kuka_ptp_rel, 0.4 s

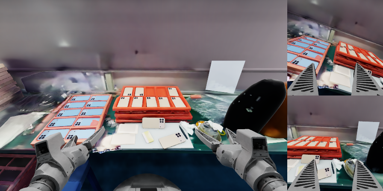R joints -143 4 9 -168 4 -25 7, 218 -267 274, 94 -2 -35, -1 -100 3, 119. L joints 140 -18 -10 -167 -16 31 -12, 218 264 260, 93 1 -36, 12 -95 30, 119. Base. Camera -117 26 676, 84 0 -54, 0 -100 0

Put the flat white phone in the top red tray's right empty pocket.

R: GRIP(118.8)
L: GRIP(119.0)
SET_base({forward 19.0, left 5.9, turn_left 0.00})
